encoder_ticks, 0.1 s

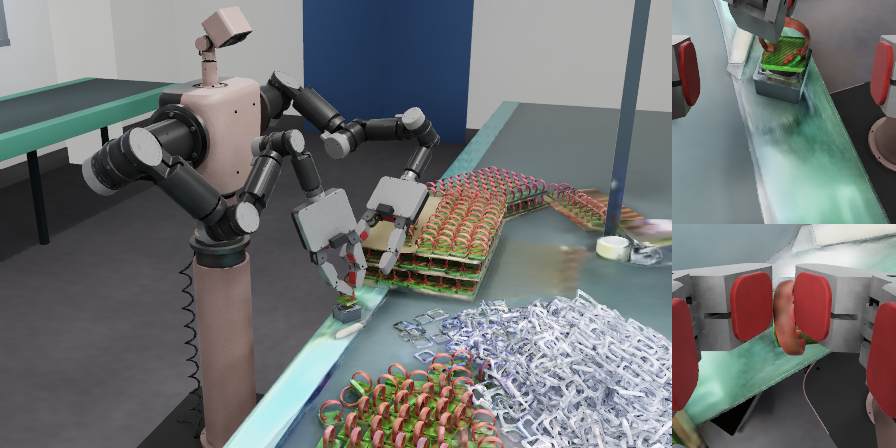R joints -59 120 -166 89 8 -114 -61, 397 -38 84, 31 11 -94, -57 -77 -28, 13. L joints -145 -98 114 -46 -65 92 79, 406 45 129, -22 -73 -64, -95 31 -3, 106. Camera 949 -1678 898, -32 88 -34, 94 34 0
1380,3412,165,3056,2137,754,1348,13,399,930,3341,1522,1312,3093,2942,106

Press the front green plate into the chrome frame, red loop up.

1368,3413,164,3053,2124,759,1341,12,399,930,3341,1522,1312,3093,2942,106
